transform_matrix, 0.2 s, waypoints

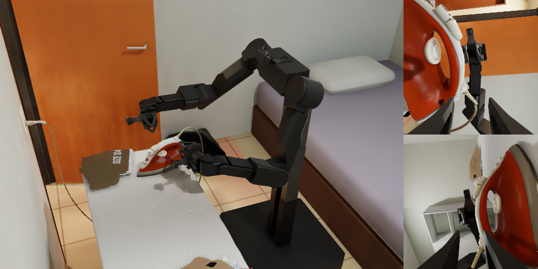R 578 -95 124, 8 100 -4, -7 -4 -100, 28. L 500 91 124, 34 -94 0, -8 -3 100, 40. Camera 918 1483 1181, -28 -77 -56, -94 34 0
right matrix: 0.994 -0.071 0.077 0.578 -0.080 -0.038 0.996 -0.095 -0.068 -0.997 -0.044 0.124; gripper: 0.028
left matrix: 0.937 -0.083 0.339 0.500 0.337 -0.028 -0.941 0.091 0.088 0.996 0.002 0.124; gripper: 0.040

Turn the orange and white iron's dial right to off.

done
